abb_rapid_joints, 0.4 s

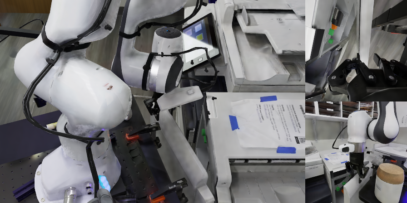R joints 34 27 -7 -160 -25 188 -41, 275 179 -6, -1 -1 -100, -100 -4 1, 47. Camera -11 -460 839, 24 63 -74, 93 -36 0
MoveAbsJ [33.9,26.8,-7.1,-160.1,-25.5,187.6,-41.0], vmax, fine, tool0;
g_MoveTo 46.7;

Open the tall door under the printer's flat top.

MoveAbsJ [34.0,23.0,-7.5,-162.9,-26.9,186.8,-43.1], vmax, fine, tool0;
g_MoveTo 46.4;
